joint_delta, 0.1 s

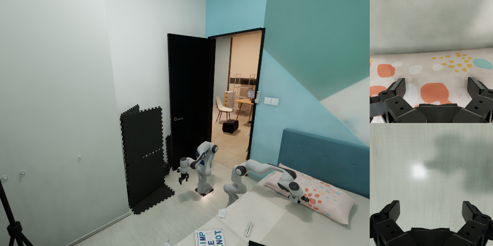R joints 1 -39 0 -153 -1 113 46, 333 -251 310, -1 -1 -100, -100 0 1, 85. L joints 46 3 41 -93 43 94 42, -132 833 528, -71 4 -71, -7 -100 0, 85. Camera 1517 1146 1653, -62 -72 -30, -76 65 0

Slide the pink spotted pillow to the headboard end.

L535535527519491533526500
